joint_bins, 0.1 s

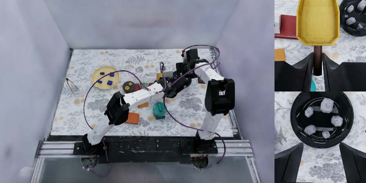R joints 5 109 81 -34 -1 0, 433 -270 87, 47 4 -88, 8 -100 0, 72. L joints -63 134 126 -56 -43 -61, 324 -130 137, 75 2 -66, 10 -99 9, 16. Camera -174 26 968, 50 1 -87, -1 -100 -2

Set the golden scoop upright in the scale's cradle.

128 128 128 128 128 128 196 128 128 128 128 128 128 0
